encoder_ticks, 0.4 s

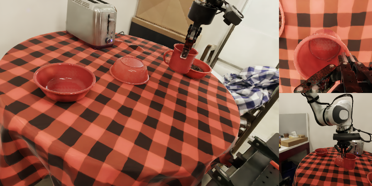R joints -28 10 18 -134 -10 146 -36, 521 -92 152, 3 -5 -100, -56 83 -6, 5. Camera 186 419 349, 57 -60 -55, -59 -77 24
1735,2158,2249,525,1934,3714,1643,5

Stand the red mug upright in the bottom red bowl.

1738,2154,2252,525,1932,3712,1650,0
